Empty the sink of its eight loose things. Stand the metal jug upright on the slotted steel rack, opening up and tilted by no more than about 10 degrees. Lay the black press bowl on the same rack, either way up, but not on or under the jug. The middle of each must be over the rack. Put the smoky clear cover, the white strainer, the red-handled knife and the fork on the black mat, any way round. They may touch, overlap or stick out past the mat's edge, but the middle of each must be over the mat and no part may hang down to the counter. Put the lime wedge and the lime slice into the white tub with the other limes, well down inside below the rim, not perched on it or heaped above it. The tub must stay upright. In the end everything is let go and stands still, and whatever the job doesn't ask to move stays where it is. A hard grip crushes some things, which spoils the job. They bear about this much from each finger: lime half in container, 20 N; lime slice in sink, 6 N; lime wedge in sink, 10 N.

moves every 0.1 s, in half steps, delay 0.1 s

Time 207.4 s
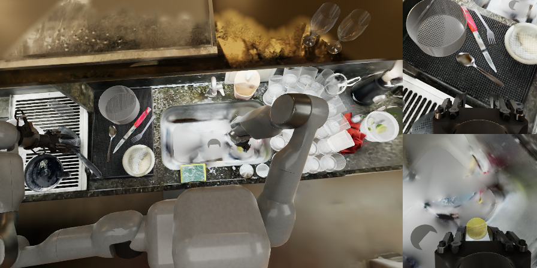C577 R558814304513599490569484430041e574651297 L366759298535593513551493414045e363689204

R560386519497538488500
R566376524499538488500e544422423
R569374526500536486500e540430420
R571376529499534488500
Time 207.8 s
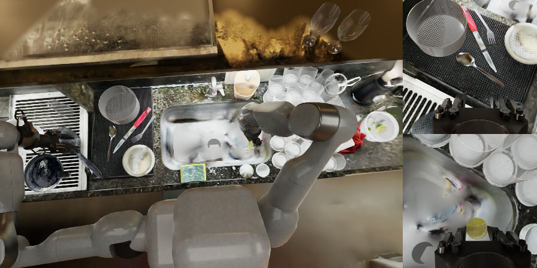C577 R571791305519596481547474415041e580637284 L366759298535593513551493414045e363689204

R575380531501530488500
R583382530501524490500
R587384531501520492500
R595390534501514494500e550482434
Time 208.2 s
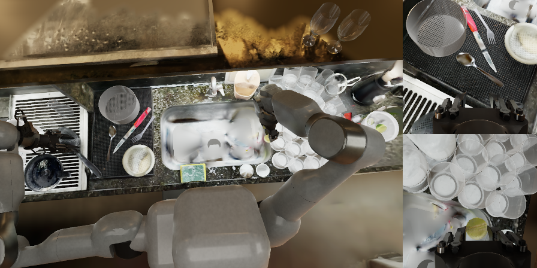C577 R586768308522594475530469410041e586628270 L366759298535593513551493414045e363689204

R599396534500510496500e560492439
R600406536502506502500
R607410535503502504500
R617420534503500504500
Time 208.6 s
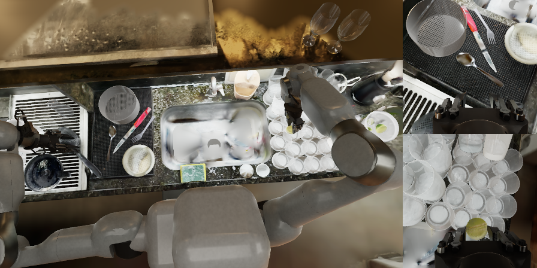C577 R606748314522594473528468410041e595627261 L366759298535593513551493414045e363689204

R621426535503498504500
R629442534504498502500
R633452532506498503500e564540484
R638472525508502503500e574552487
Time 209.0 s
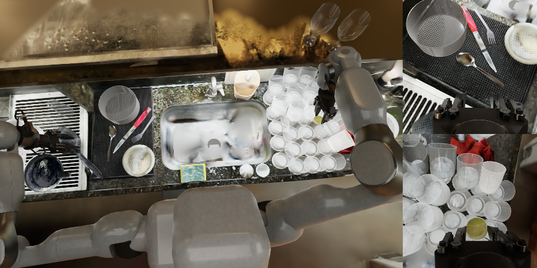C577 R631735320522594475533469411041e604631256 L366759298535593513551493414045e363689204

R638490527509504505500
R639512519510508501500
R643530513510512497500
R638548507510516497500e562572503
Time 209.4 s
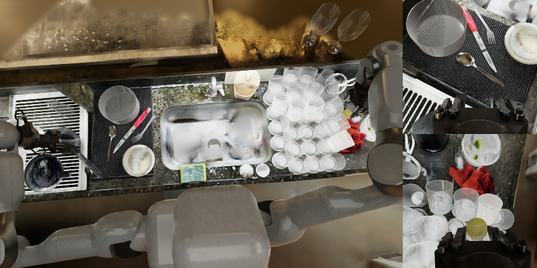C577 R655734325520596481531475408041e615639256 L366759298535593513551493414045e363689204

R635558502513518495500e560576503
R625574503515520496500
R623578499513520493500
R622584493513522492500
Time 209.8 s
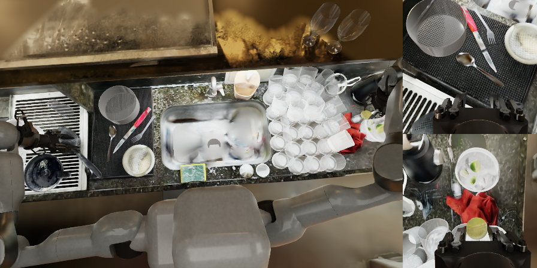C577 R684747327522597489518485403041e625654258 L366759298535593513551493414045e363689204

R620588490513524492500
R610586489513526492500
R602584488513526490500
R582576490511522491500
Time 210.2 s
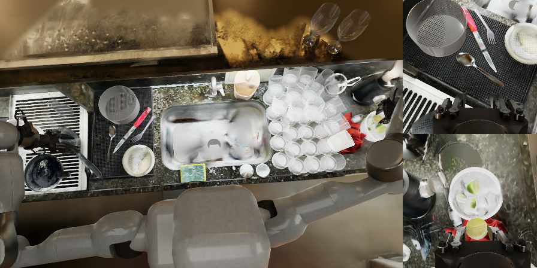C577 R705763327527596496501496400041e629666262 L366759298535593513551493414045e363689204

R566570490509520493500
R545556491507514495500
R529548489505510495500
R513526495502506496500
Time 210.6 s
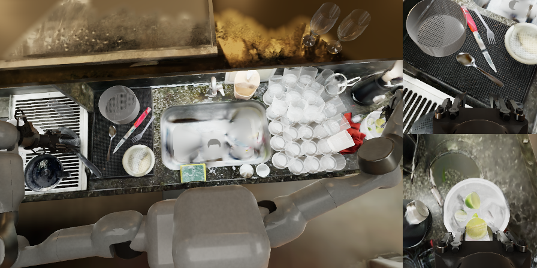C577 R714774326530595499491502400041e630674265 L366759298535593513551493414045e363689204

R502510496
hold
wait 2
R502524500
R502550502
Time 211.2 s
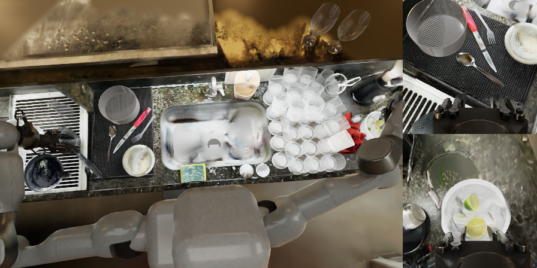C577 R715777326530595499490502401041e630677266 L366759298535593513551493414045e363689204

R504566497
R509568493
R511558493
R511550493
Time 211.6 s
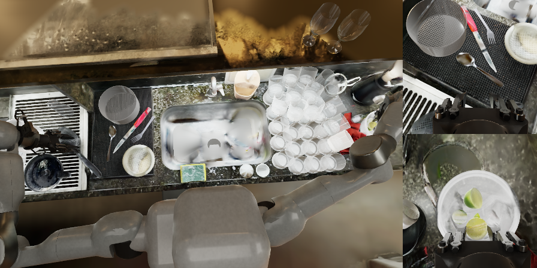C577 R715789326530595499490502401041e630683269 L366759298535593513551493414045e363689204

R510532497
R508522497
R506508501
hold
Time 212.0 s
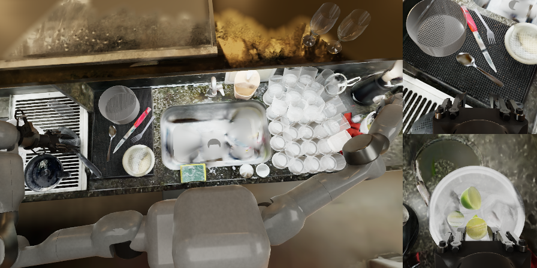C577 R717795325530595498490502401041e629687271 L366759298535593513551493414045e363689204

R502498504
hold
hold
hold
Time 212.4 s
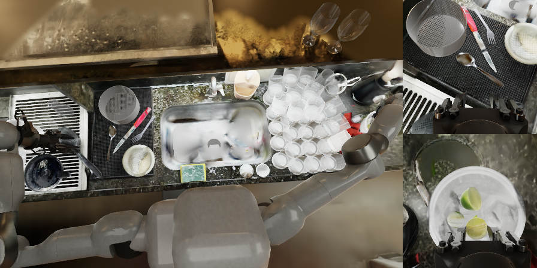C577 R717794326530595499490502401041e629688272 L366759298535593513551493414045e363689204

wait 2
R498500500500500500511
R498500500500500500511
R500498500500500500508
R502496498
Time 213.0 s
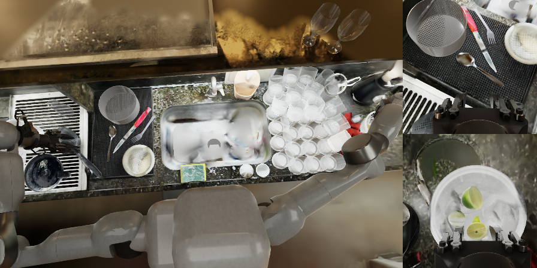C577 R716794326530595499490502401051e629687271 L366759298535593513551493414045e363689204

R500480496
R497466496
R492434499
R488410501
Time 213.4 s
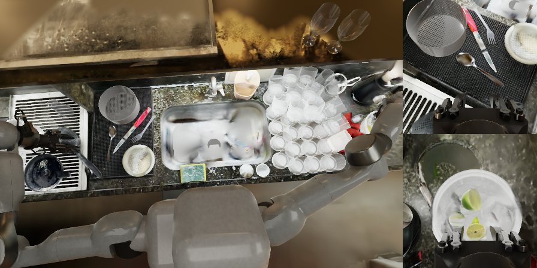C577 R716788325531595497490500400051e630682269 L366759298535593513551493414045e363689204

R483396504
R478396501500500500500
R474418497
R476436499
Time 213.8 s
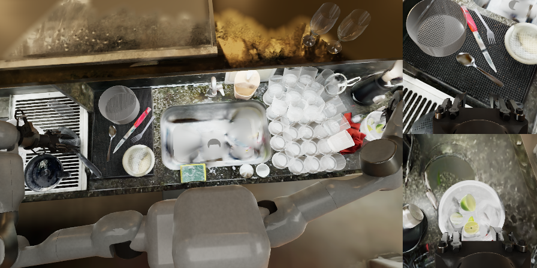C577 R713769324531595496490500401051e631671262 L366759298535593513551493414045e363689204

R478456495504500502500
R482464496
R490480497
R494494499e505502489
